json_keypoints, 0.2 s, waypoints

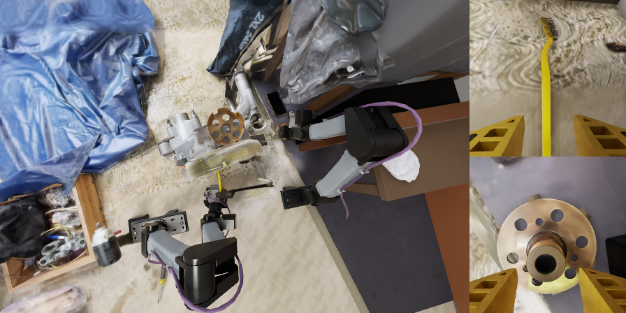R 314 -350 58, 26 -5 -96, -21 -98 0, 47. L 84 65 66, 68 -23 -70, -10 -97 23, 37. Camera 174 33 849, 8 -10 -99, -18 -98 9
{"right": {"points": [282.7, -343.7, 173.3, 321.1, -317.4, 57.7, 306.6, -383.2, 57.5]}, "left": {"points": [2.6, 93.0, 149.5, 80.9, 37.5, 72.0, 86.5, 92.8, 59.0]}}

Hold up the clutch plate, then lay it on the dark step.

{"right": {"points": [246.6, -325.1, 220.6, 286.8, -299.5, 105.3, 271.6, -365.5, 105.3]}, "left": {"points": [2.4, 93.0, 149.2, 80.7, 37.2, 71.8, 86.3, 93.1, 58.7]}}
